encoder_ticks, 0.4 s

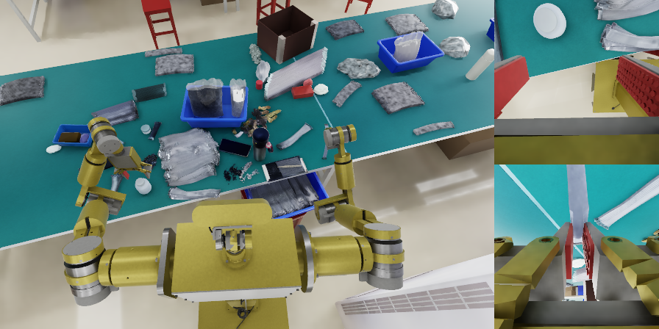R joints -59 92 -103 106 -10 -102 19, 637 -468 172, 59 -11 -80, 19 98 0, 9. L joints -137 -71 118 -117 -59 140 -59, 413 418 220, 1 -1 -100, -1 -100 0, 81. Camera -147 -17 1235, 51 -3 -86, -5 -100 0
1374,3093,877,3259,1937,885,2268,9,484,1246,3392,722,1381,3641,1382,81

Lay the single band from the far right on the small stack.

1377,3094,875,3294,1937,859,2262,4,484,1246,3392,722,1381,3641,1382,83
